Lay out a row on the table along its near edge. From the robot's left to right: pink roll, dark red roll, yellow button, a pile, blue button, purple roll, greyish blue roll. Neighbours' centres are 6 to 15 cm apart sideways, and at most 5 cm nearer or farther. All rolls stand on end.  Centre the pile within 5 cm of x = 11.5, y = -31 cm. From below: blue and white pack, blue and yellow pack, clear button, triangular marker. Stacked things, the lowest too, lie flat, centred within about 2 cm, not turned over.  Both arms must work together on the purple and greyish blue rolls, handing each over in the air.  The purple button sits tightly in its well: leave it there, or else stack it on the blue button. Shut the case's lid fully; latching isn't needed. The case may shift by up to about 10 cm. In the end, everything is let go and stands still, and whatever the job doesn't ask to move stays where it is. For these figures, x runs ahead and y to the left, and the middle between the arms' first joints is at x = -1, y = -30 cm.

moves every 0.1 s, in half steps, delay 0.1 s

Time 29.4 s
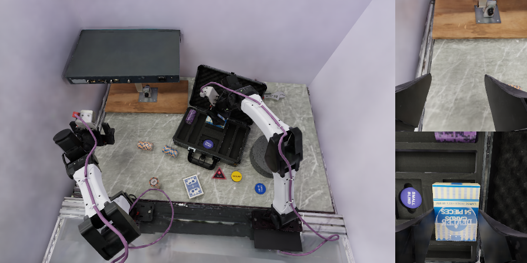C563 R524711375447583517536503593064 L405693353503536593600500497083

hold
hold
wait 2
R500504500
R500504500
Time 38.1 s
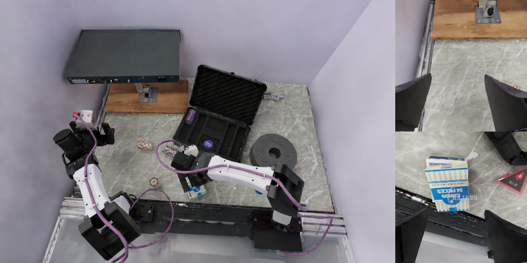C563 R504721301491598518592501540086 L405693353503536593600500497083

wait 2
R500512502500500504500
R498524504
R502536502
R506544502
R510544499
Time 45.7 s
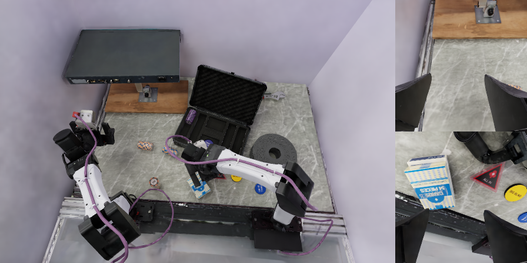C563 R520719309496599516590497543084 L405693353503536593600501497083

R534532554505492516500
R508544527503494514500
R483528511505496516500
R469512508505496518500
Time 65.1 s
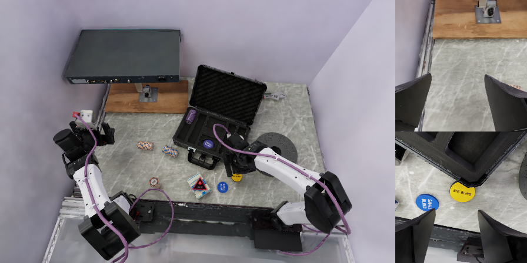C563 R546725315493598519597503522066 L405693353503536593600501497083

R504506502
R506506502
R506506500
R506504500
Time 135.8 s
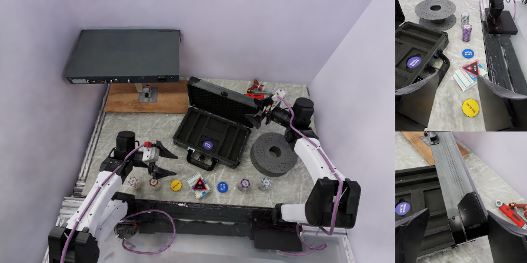C563 R557682367426521564562485577084 L485692312599513498497500400061

R471560414528488448500
R476570422524490444500
R480578425522494444500
R487586435520496442500
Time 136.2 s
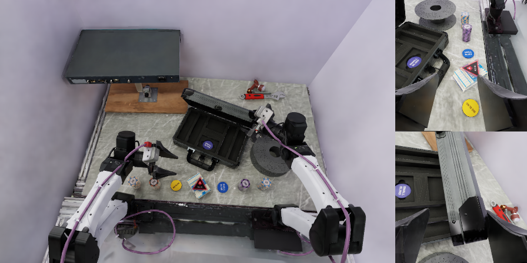C563 R552686355428528563550458576084 L485692312599513498497500400061

R495592440518500440500
R502592450517502439500
R505590456517504439500
R507586465517506439500
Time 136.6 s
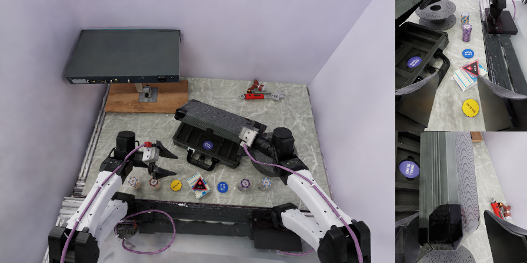C563 R547697345434541563533441574084 L485692312599513498497500400061

R512580473519508438500
R513576481518508444500
R513572487516508449500
R510558493513508459500
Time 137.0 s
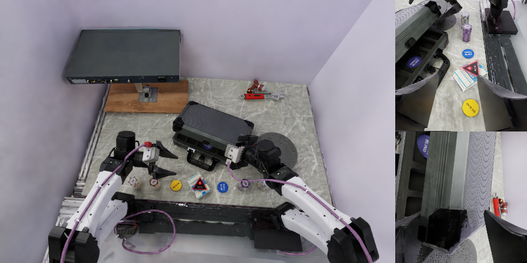C563 R546709338445554564515431571084 L485692312599513498497500400061

R504546500510506469500
R508532497507504481500
R510524495505500490500
R532524469501498492500
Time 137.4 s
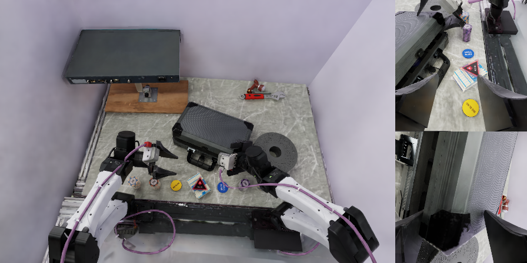C563 R546716336452561563505430571084 L485692312599513498497500400061

R550528444497494490500
R569516429496490494500
R575500428496486496500
R574468474500488500500
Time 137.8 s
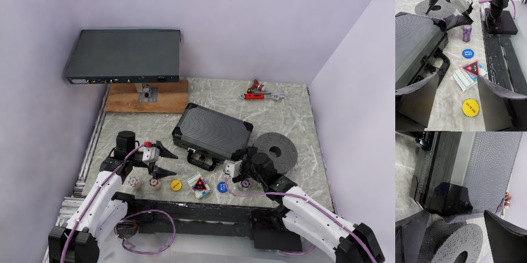C563 R554713330452559565505428569085 L485692312599513498497500400061

R564456503496486498500
R560454527492494497500
R554440544496500498500
R526458526
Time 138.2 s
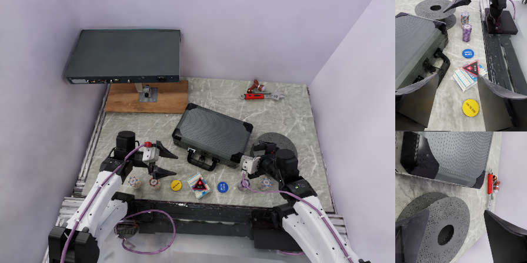C563 R568703335456557569508426566085 L485692312599513498497500400061

R505486508496492502500
R489506493494488502500
R487510493494490502500
R490506495496492502500
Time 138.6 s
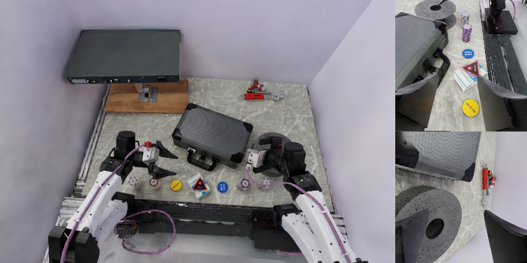C563 R569700336455557569508426567085 L485692312599513498497500400061

R490504497496492502500
R492504499496494502500
R494502500
hold
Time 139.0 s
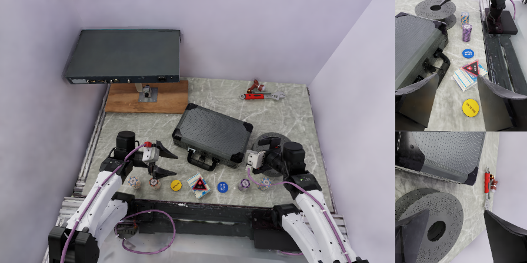C563 R568701335453558566506427569085 L485692312599513498497500400061

hold
hold
hold
hold
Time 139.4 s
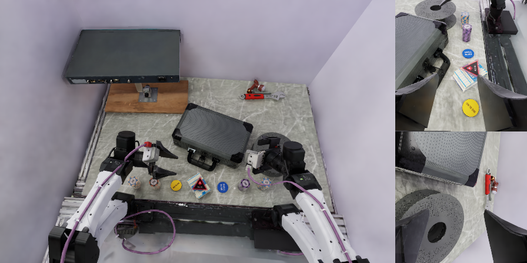C563 R568701336452558566506427569085 L485692312599513498497500400061

hold
hold
hold
hold
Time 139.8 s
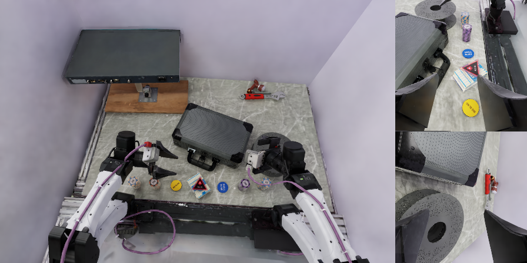C563 R568701336452558566506427569085 L485692312599513498497500400061

hold
hold
hold
hold
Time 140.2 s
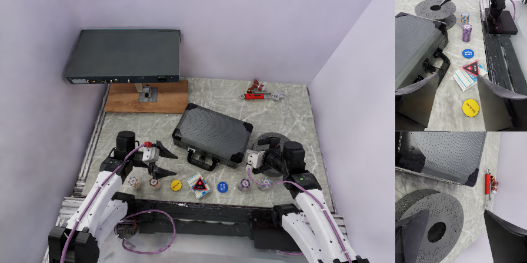C563 R568701336452558566506427569084 L485692312599513498497500400061

hold
hold
hold
hold
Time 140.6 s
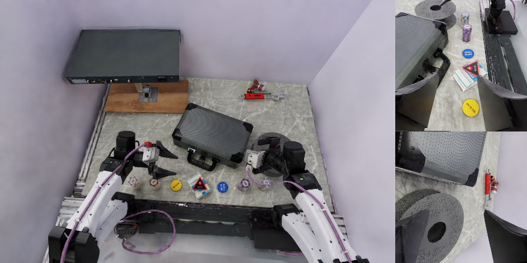C563 R568701336452558566506427569084 L485692312599513498497500400061

done
